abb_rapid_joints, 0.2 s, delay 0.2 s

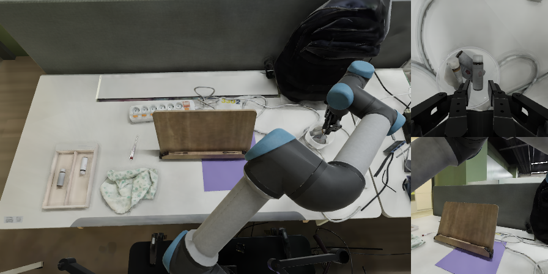R joints -227 -39 54 -93 -102 53, 574 -493 121, -30 3 -95, -94 15 30, 27. Camera 152 40 1021, 41 -2 -91, -4 -100 0
MoveAbsJ [-227.1,-38.7,54.5,-92.8,-101.5,53.3], vmax, fine, tool0;
g_MoveTo 26.7;

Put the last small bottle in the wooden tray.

MoveAbsJ [-226.8,-37.3,53.4,-92.2,-102.1,53.4], vmax, fine, tool0;
g_MoveTo 26.6;
